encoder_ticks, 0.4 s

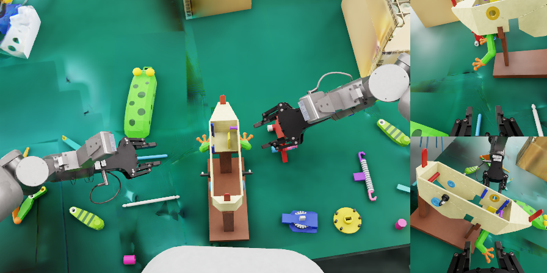R joints 81 43 -107 -63 52 -36 60, 473 -94 153, -8 86 -51, 90 29 34, 37. L joints -67 54 107 -73 -51 -30 -33, 483 149 72, 29 -86 -41, -95 -19 -25, 35. Camera 7 -6 1010, 48 3 -88, -4 -100 -6
2971,2537,828,1327,2638,1643,2725,37,1285,2667,3268,1213,1464,1707,1678,35

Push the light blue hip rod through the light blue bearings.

3120,2519,796,1240,2322,1630,2680,36,1259,2527,3271,1582,1359,1728,1293,36
